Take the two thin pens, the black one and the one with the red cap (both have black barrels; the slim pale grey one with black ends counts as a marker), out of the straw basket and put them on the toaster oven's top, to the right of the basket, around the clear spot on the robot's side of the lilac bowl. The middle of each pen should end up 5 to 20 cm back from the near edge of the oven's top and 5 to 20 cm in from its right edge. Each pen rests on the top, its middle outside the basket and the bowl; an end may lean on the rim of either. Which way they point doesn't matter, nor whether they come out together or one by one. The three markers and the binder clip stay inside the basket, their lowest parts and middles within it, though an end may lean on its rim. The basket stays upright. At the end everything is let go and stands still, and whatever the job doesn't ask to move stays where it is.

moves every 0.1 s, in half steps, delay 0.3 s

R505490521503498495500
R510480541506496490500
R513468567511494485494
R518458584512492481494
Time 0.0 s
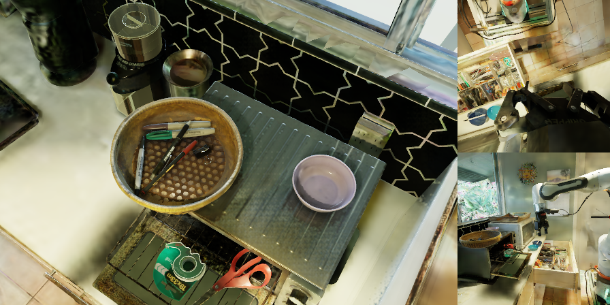C558 R456677256484599495440494580088e392606165

R521454590512492481500
R526452595512494479500
R530454596512496479500
R531454598512496479500
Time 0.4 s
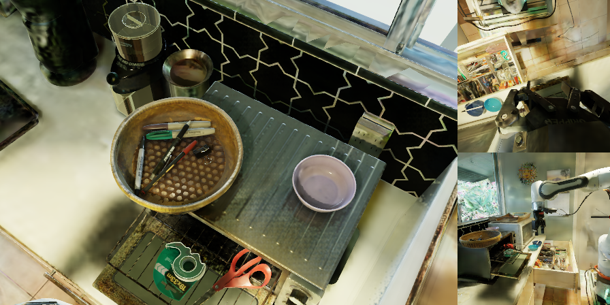C558 R456674264490600501437493577082e392606166

R531456599512496479493
R530456602512496481493
R530458602512496481494
R530460604510496481500
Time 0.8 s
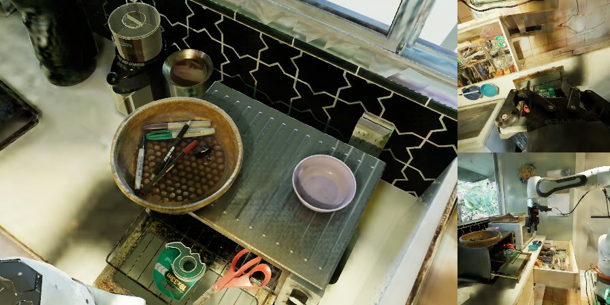C558 R459668277500600508433494574081e394606170

R531462606510496481500
R531464606510496481500
R529466608510496483492
R530468610510496483492
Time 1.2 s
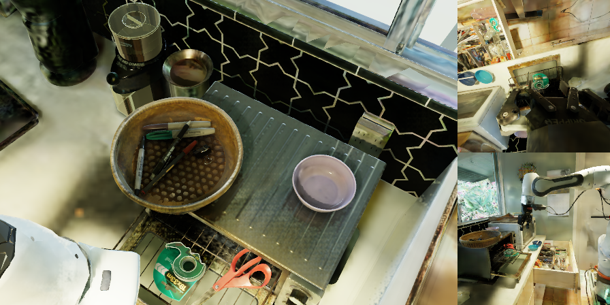C558 R462663290509599515430495572074e398606175

R530470610513496485494
R530474612511498485500
R530476612511498485500
R530478612511498485500
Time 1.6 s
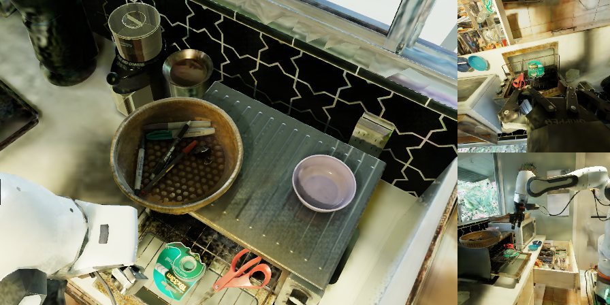C558 R465659304516597521427497569066e402606182

R531480614511498487494
R531482614511498487494
R531484614512498489495
R531488616510498489500
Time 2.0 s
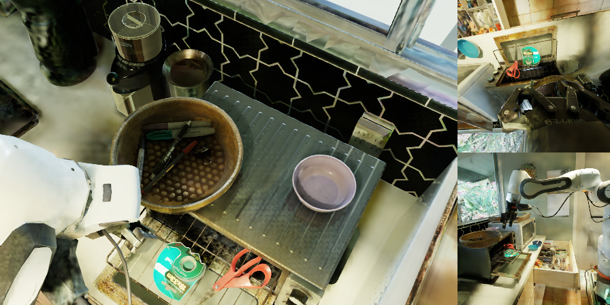C558 R468657318522594526425499567066e407608190

R529490616510500489500
R529492616510500491500
R530494618510500491493
R530496612510500491493
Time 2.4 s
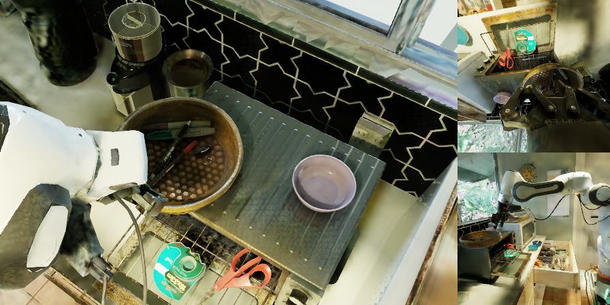C558 R471657332526591531424500565060e412612199

R527496600509500494495
R525494589509500494500
R521490565507502494500
R519488555505502495500
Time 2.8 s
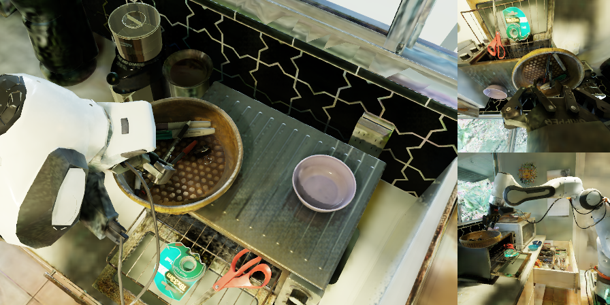C558 R473658346529589535423500564053e417618210

R515488546505502495500
R514488542503502497500
R513490536
R514490532501504496500
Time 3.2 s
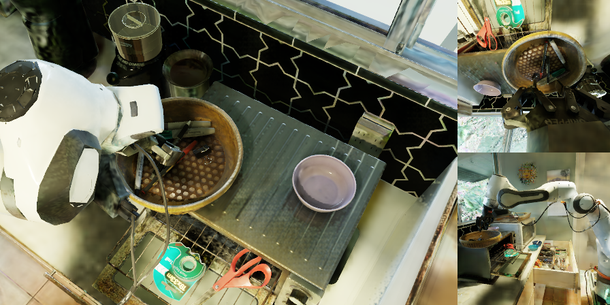C558 R475659355530587538422500563053e420624217

R513492528
R512492526
R512494524501504496500
R512492516
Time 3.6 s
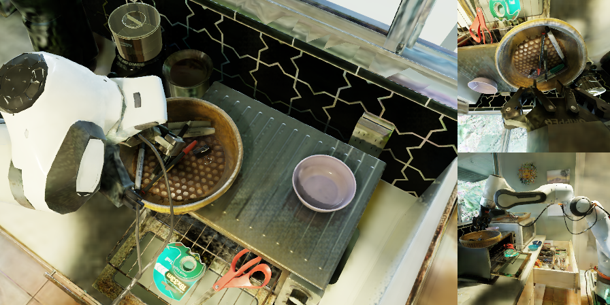C558 R476659360530587540422499562053e421627221

R511492510
R510490506
R509488504
R507490504
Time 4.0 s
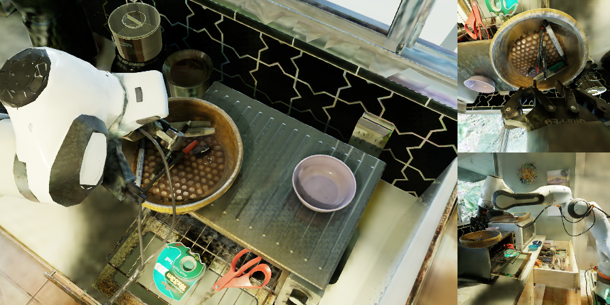C558 R476659363531586540422499562053e421630224

R507492503
R505494503
R504496501
hold
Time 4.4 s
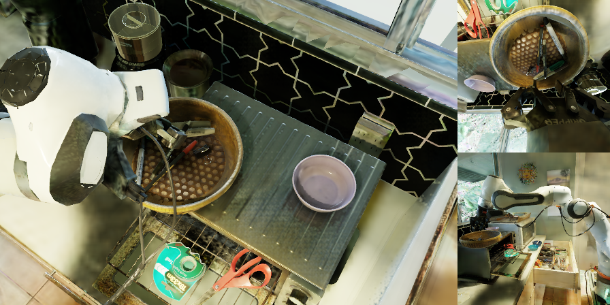C558 R477658363532586540422499563053e421630224

hold
hold
hold
hold
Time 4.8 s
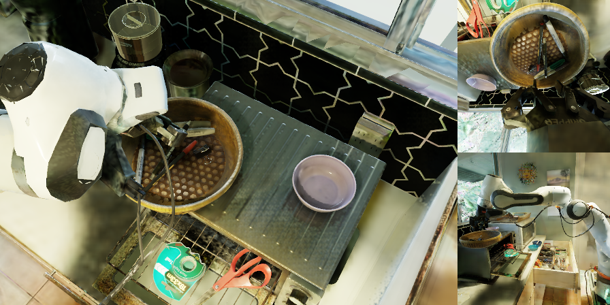C558 R478658363533586540423500564053e421631225

hold
R494522501500490500467
R491542504500480500467
R487570505502470500470
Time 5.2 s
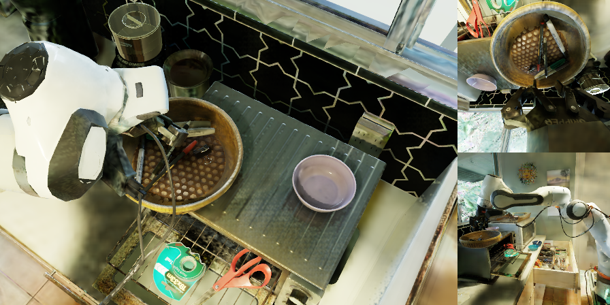C558 R478658363533586540423500564053e421631226

R485590506504464501479
R485576497503470503488
R487566487503478503500
R484554485503484503500
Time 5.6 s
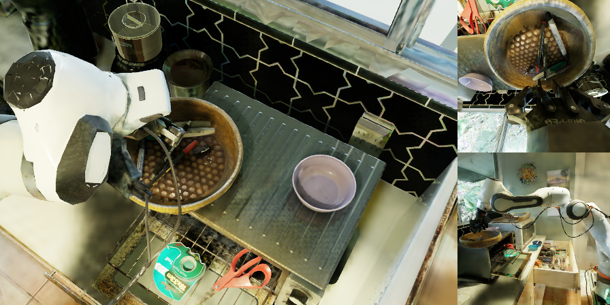C558 R478663366532585542419501559028e422631225

R480538484503488503500
R479528482503490503500
R481514482503492503500
R485504481503492503500
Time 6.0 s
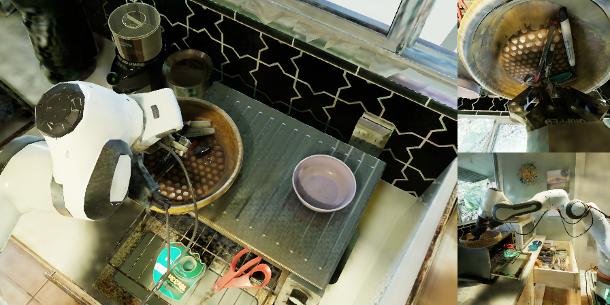C558 R478674367528585544415501552020e424631224

R487498480503492503479
R487498480503492503479
R486498483503492503482
R486498483503494503489
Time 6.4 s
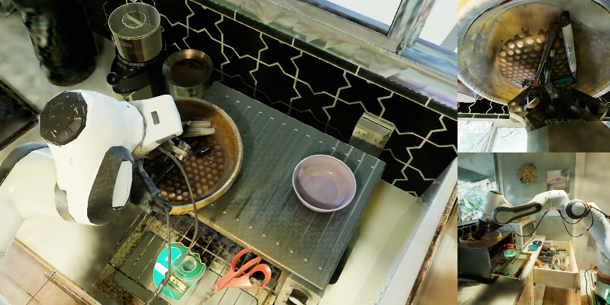C558 R477677367528585544414501551019e424631224

R488504482501494504489
R488514482497496503489
R489524486
R492528494
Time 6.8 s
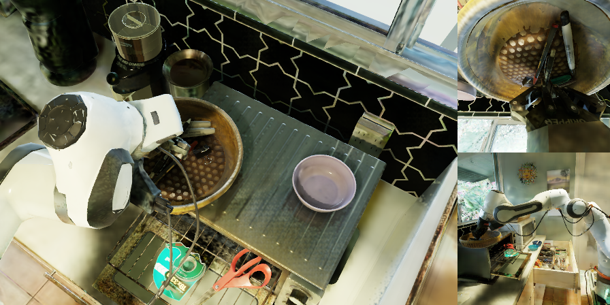C558 R477675367527584547413500550011e424629222

R494522501
R499512504
R503480505
R503452505
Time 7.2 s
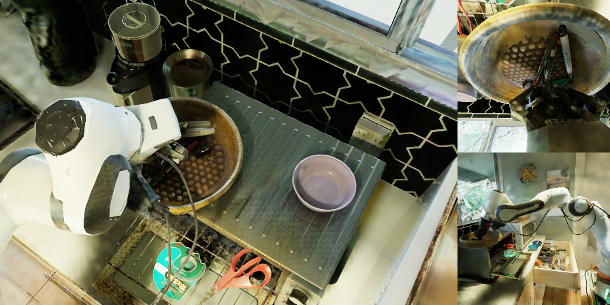C558 R476676364525585546413500548011e423627220

R507420503500498500490
R509396496
R521386483498490500490
R531388472498482500490
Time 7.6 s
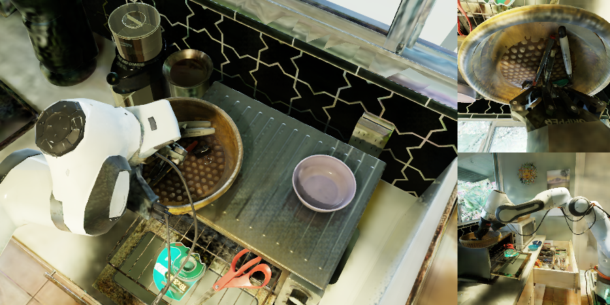C558 R476675365525585547412499548011e423627220

R528424479498486500490
R522458487497492503490
R510486498
R499500506
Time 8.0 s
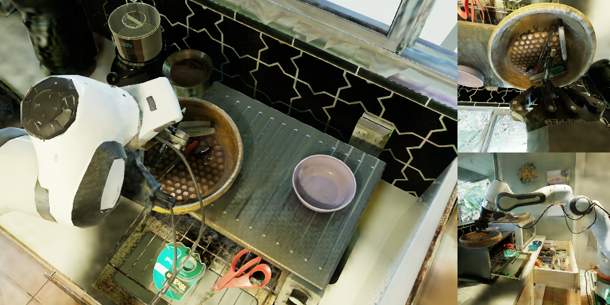C558 R478659362523584549410500543011e423626218

R500500508
R502500508
R506496509
R509490510
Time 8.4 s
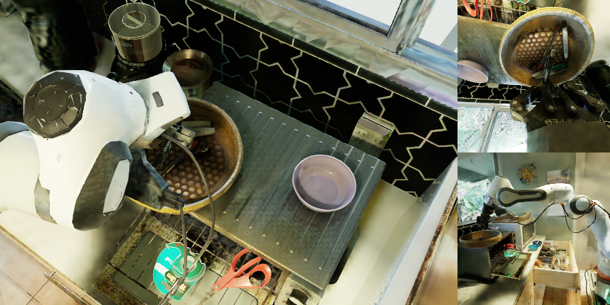C558 R479656360522585548409500541011e424626218

R506486509
R503484505
R499488502
R498492500
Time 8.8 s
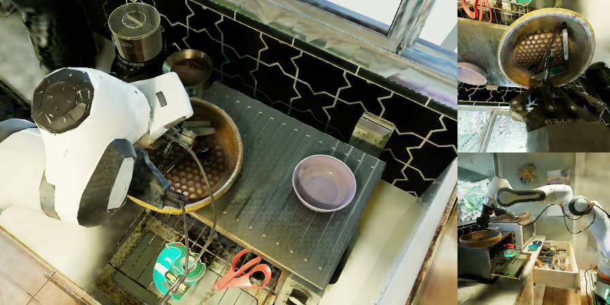C558 R479658360520586547409499541011e425627219

hold
hold
R503504497
R503504497
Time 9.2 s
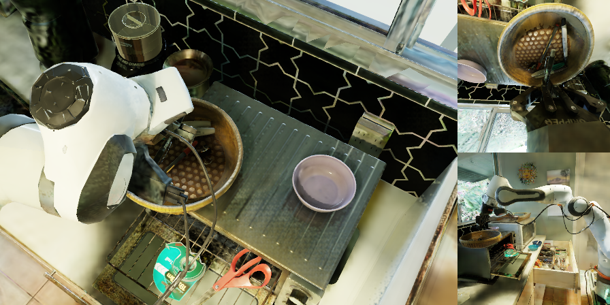C558 R479656361520585548409499541011e425628220

R503502497
R503502497
hold
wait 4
R525500482498498499490
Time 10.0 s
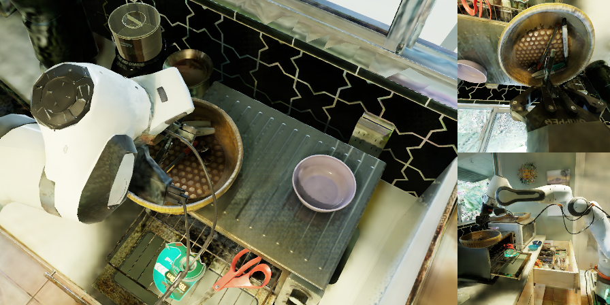C558 R480656361520585548409499541011e425628220

R550500466498496499490
R566498456496494501490
R576498445495492503490
R577496443495490505490
R575492444495490505490
R552490459497492505490
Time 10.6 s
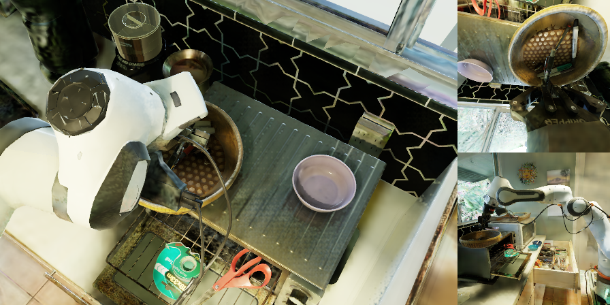C558 R487656358521586547408501540011e427628219

R551494463497490505490
R553498465499490506490
R567502460499488506490
R557502470499492506490
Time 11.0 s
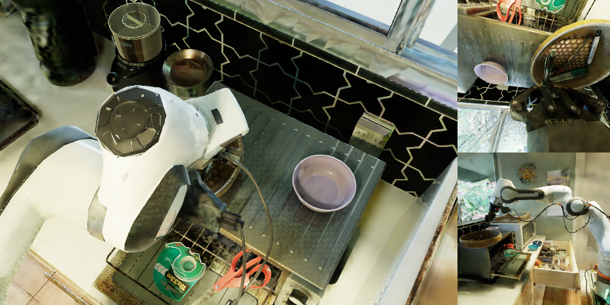C558 R499657349520588544407502537011e431628216

R561508469499492506490
R561512471501490506490
R568516466501488506490
R556512475501490506490
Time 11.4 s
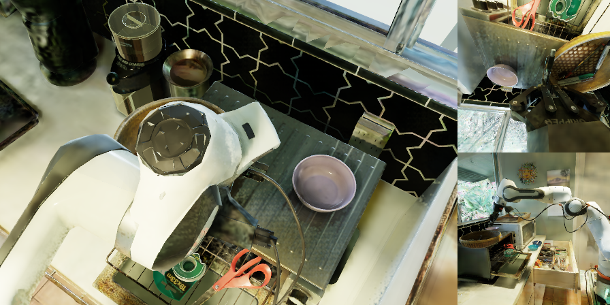C558 R508657342518589542406503534011e434629215

R556524475501490506490
R553534480501490506490
R557546479501490506490
R548556487501492506490
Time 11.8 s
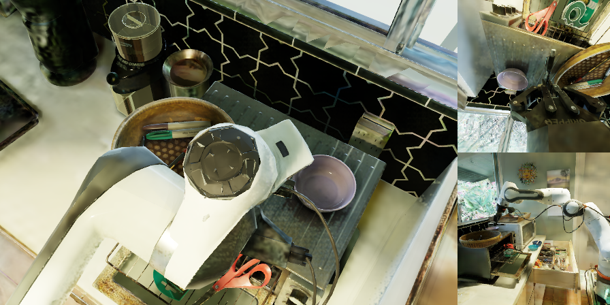C558 R517661336516590541405503531011e438631214

R538558495501492506490
R524552507503494505490
R517542512505494503490
R513524513507496503490
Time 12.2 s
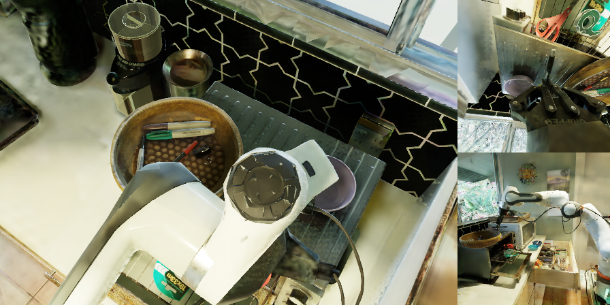C558 R525669332513591539404502527011e442634214

R513518511507498503490
R512514509507498503490
R512512509509498502490
R514512509508500500490
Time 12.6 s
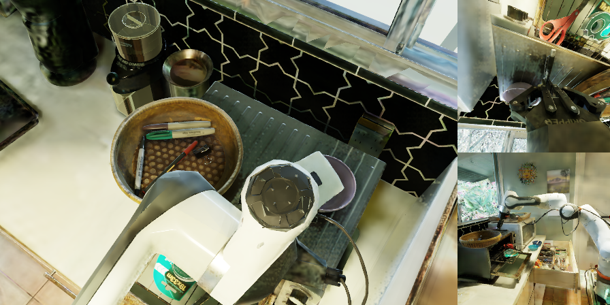C558 R527676332511592538403502525011e444637215

R514514507508500500490
R512516506506500501490
R511516504507500503490
R509512504507498503490
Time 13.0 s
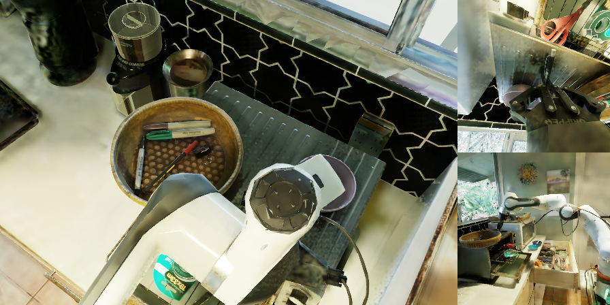C558 R528679333511592538403501525011e445638216

R509506504506498501490
R507500503506500501490
R505498503506500501490
R505498503506500501490
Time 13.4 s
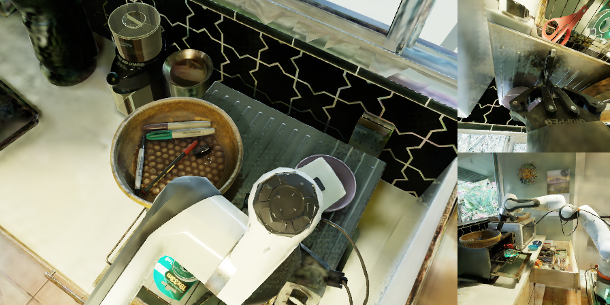C558 R529681333511592538403501525011e445638216

R503500503506500501490
hold
hold
R497500497
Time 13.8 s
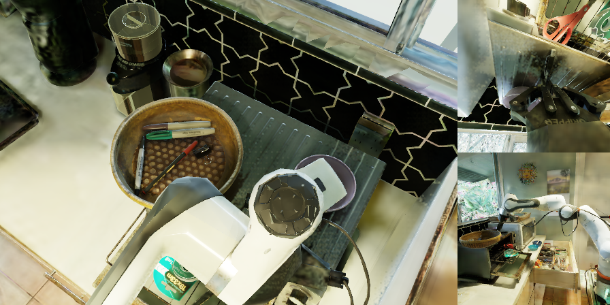C558 R529681333511591539403501525011e445638216

R495500497
R495500497
R495500497
R495500497
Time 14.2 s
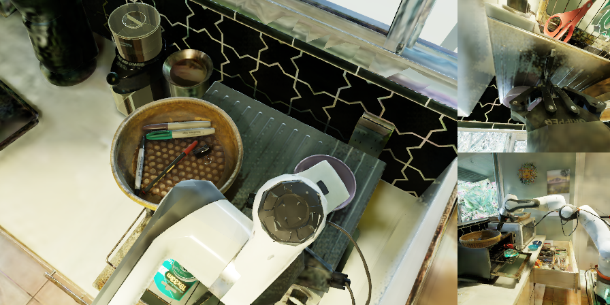C558 R530681334511590541403500525011e446638215

hold
hold
hold
hold
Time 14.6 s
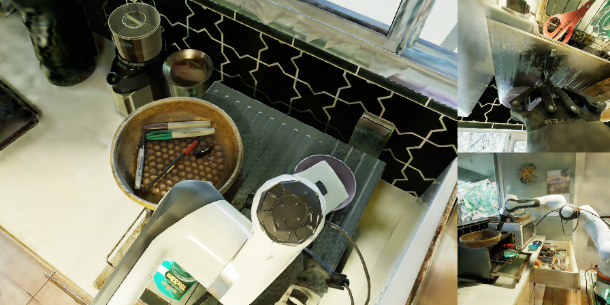C558 R529681333511591541403500525011e445638215

R502500500500500502514
R502500500500500502510
R502500500500500500510
hold
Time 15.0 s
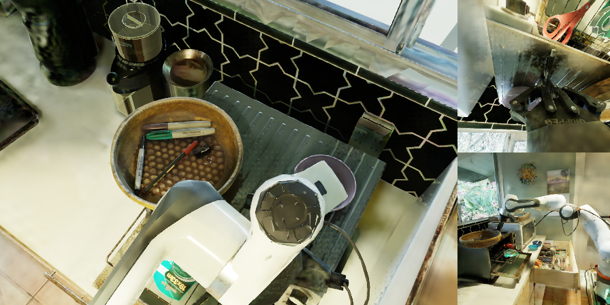C558 R529681333511591541403500525011e445637215

hold
hold
hold
hold
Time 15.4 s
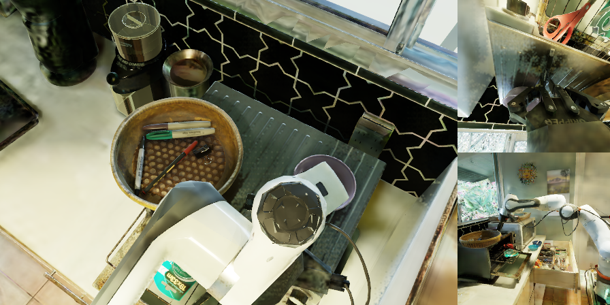C558 R529681333511591541403500525020e445637214

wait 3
R498466492500504500500
R496432484502508500500
R479392482504516499500
R464362480504522499500
R441380493504526501500
R424410509502528501500
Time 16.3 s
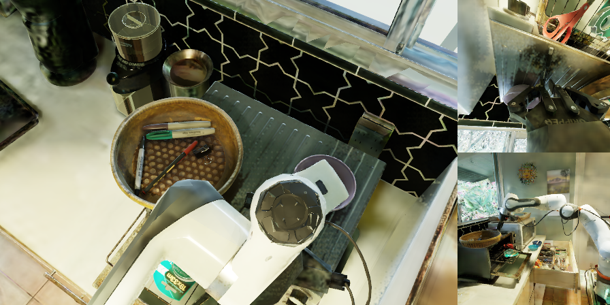C558 R529678333512590541403501525020e444636214

R415446522500528500500
R442480514498522499500
R446498515497522497500
R448502516499524496500
